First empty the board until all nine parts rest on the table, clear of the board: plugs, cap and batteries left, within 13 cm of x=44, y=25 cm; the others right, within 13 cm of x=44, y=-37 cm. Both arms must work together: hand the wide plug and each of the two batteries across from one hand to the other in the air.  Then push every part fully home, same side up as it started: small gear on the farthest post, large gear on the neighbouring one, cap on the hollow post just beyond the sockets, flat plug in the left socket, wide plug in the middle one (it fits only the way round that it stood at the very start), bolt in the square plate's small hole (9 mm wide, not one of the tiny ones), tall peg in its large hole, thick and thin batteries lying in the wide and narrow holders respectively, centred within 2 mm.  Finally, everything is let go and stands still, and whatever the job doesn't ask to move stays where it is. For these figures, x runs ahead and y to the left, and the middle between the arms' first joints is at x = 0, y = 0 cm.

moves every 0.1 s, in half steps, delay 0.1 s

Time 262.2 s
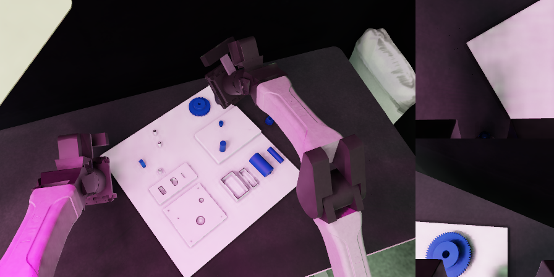C562 R506683379454573550574500567031 L434689308493592539599501515011

L501504498
R501504498 L501504498
R500504500 L501504498
R501504498498500499470 L501500498500502500523
R502504501498500499470 L501496498500500500523
R500504500498500499484 L501496498500500500522
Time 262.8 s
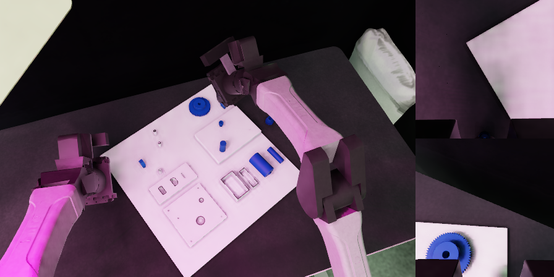C562 R506683379454573550574500567009 L434690308493592539599501515030

R500500500500500500492 L500500500
R500500500500500500492
R501502498500500500492
hold
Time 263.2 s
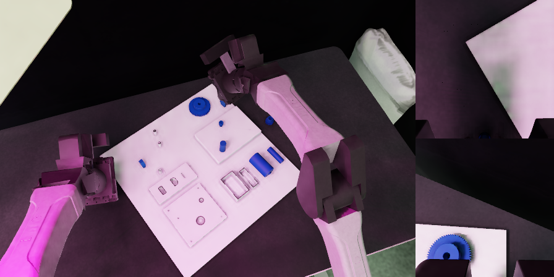C562 R506682379454573551574500567009 L434690308493592539599501515033

R501480496502502501492 L500478500
R500458494 L500454500
R494424466505514504492 L508412496504502499500
R488390441509526505492 L515368494509504499500
R478392402509544505492 L549350480531516496500
R462410386513556506492 L579340465552526494500
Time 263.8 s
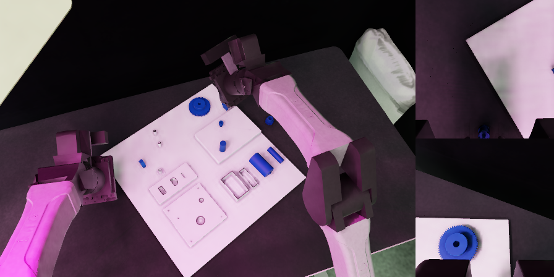C562 R507673370460574553580500560009 L435684307495592538599500514033

R459452377508566507492 L608360449568536491500
R467488377504574508492 L623386461577542490500
R480506382500580506492 L621412477582542487500
R491506381501584504492 L617422484584540488500
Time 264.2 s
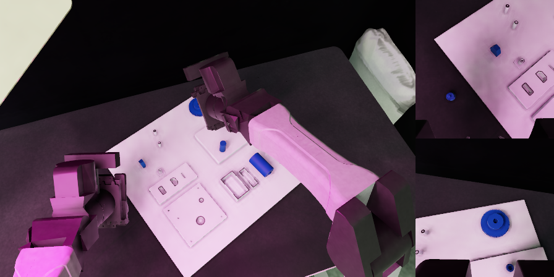C562 R497666346474573563592500538009 L453672293509579561600493495033

R494494378503586505492 L611420491584538488500
R497490370501586503492 L607412496585536486500
R504494368499582502492 L595410500582532487500
R511502371498580499492 L587414499576528487500
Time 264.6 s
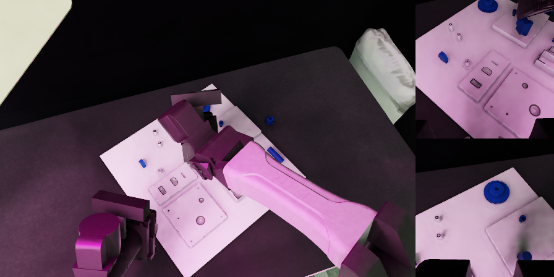C562 R491664325495573568600502505009 L469671286526557578596492473033

R517500386498574499492 L576422500568524487500
R515492399502570501492 L566426499563520487500
R515500417503562499492 L552440501554516489500
R517516425500556494492 L546452501550514489500
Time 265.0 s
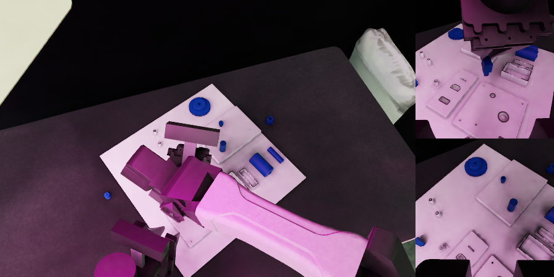C562 R489660307512574566597506476009 L480671282538539584592495460033

R518530439497546491492 L529456508541508491500
R520532448497538491492 L519464513532504494500
R519532468499528491492 L509460516525502496500
R516530484501520492492 L508454515521500494500
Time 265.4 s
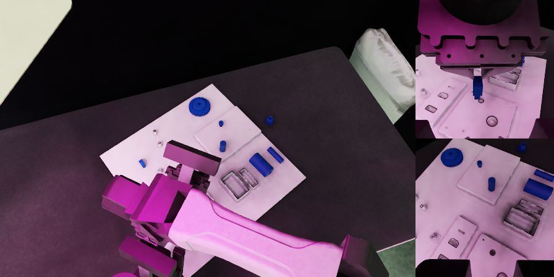C562 R490662298525575561591503459009 L483672282542529586590498456033

R509526499502512494492 L505456510518500496500
R503524503504508495492 L504464506514500496500
R501520504504504495492 L503470503511500497500
R501520504504502495492 L504474501509500497500
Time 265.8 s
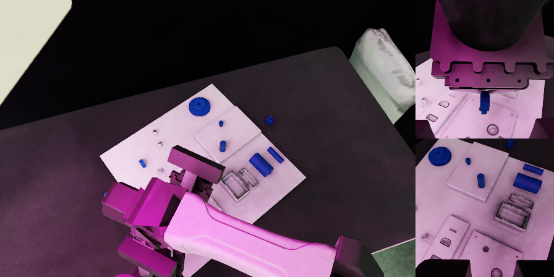C562 R491663297528575560589503455009 L483670283543525587590499456033

R501520503502502494492 L502476501509500499500
R501520503502502494492 L502478501507500498500
R501520503502502494492 L499482502
R502516501 L499490502
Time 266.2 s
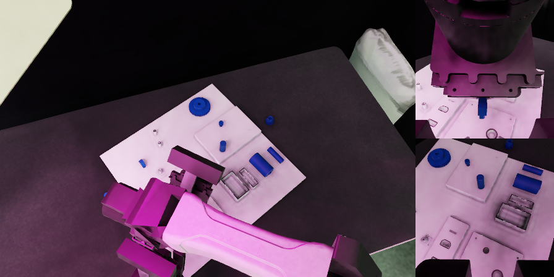C562 R491664298529574560589502454009 L483667283543522588590499456033

R502508501
R503502499
hold
hold
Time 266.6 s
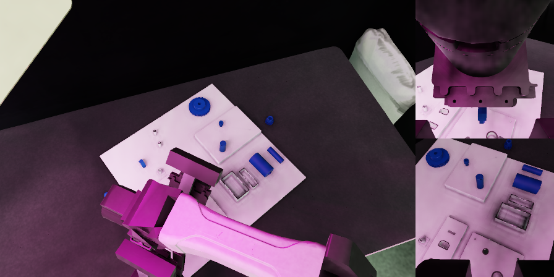C562 R491665298530574561589501454009 L483667283543521588590499456033

hold
hold
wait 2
L504502512505500497500
L511506525510500495500
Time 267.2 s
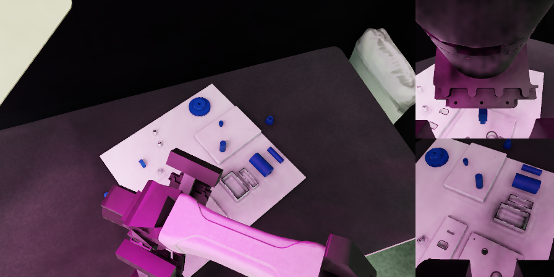C562 R491665297531573561589501454009 L483666283543521588590500456033

L518508535518500491500
L520508540520502490500
L521492539525502487500
L520478536528502486500
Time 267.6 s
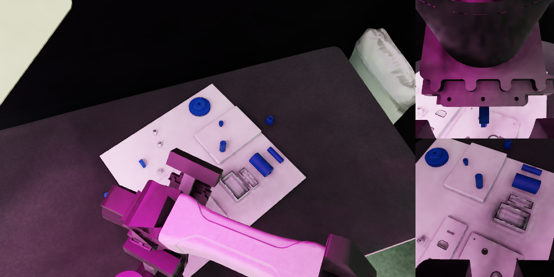C562 R491665297531573561589501454009 L485672288544518588590500455033

L517470531525500487500
L515468524521500488500
L513470519516500491500
L510474514513500492500
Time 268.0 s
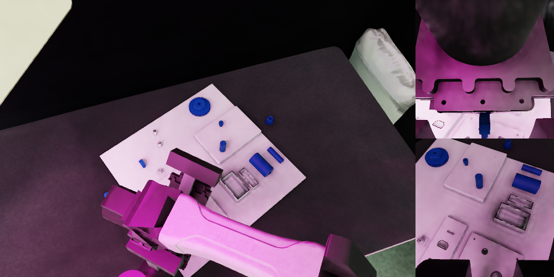C562 R491665297531573561589501454009 L487671291545509589589501455033

L507484511508500494500
L506492506504500495500
L504498506
L505498504
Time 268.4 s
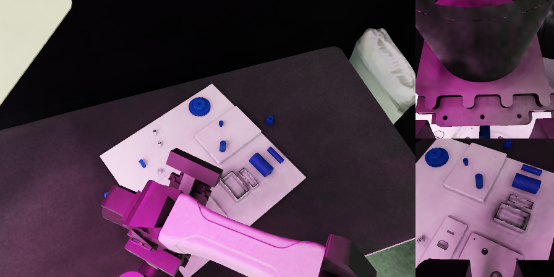C562 R491666297531573561589501454009 L487669292545506589589501455033

L503500503
hold
hold
hold
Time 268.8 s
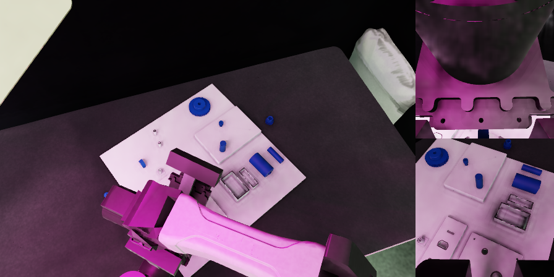C562 R491666297531573561589501454009 L488669292545505589589500455033

hold
L500500500500500500468
L500500500500500500468
L500502500500500500481
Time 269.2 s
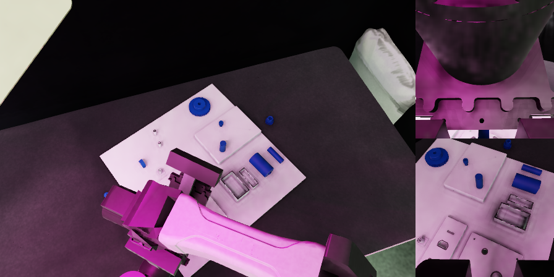C562 R491666297531573561589501454009 L488669293545505589589500455010

L500500500500502500491
L500500500500502500491
L500502500500502500491
hold
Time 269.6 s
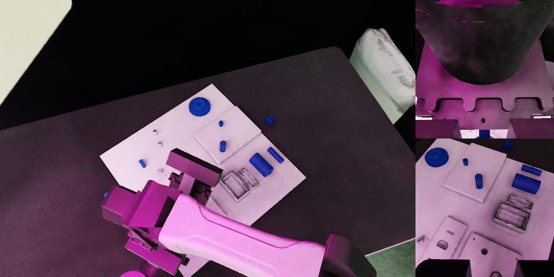C562 R491665297531573561589501454009 L488669293545504589589500455010

hold
hold
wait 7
R498500499499500502540
R498500499499500502540
